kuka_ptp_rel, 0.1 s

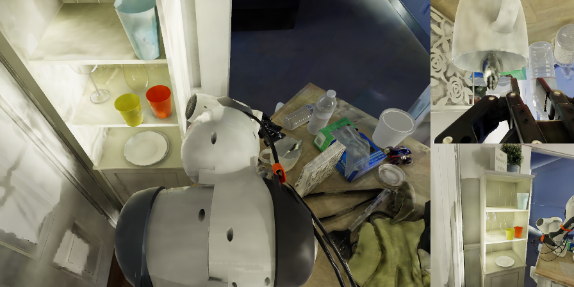R joints -7 32 -7 -101 -69 128 122, 654 -314 219, 7 -82 -57, 100 8 0, 27. Camera 135 -20 922, 58 -9 -81, -16 -99 0

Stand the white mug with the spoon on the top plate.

PTP_REL {A1 -0.22, A2 0.81, A3 -0.26, A4 0.48, A5 -0.24, A6 0.50, A7 0.24}
GRIP(26.3)
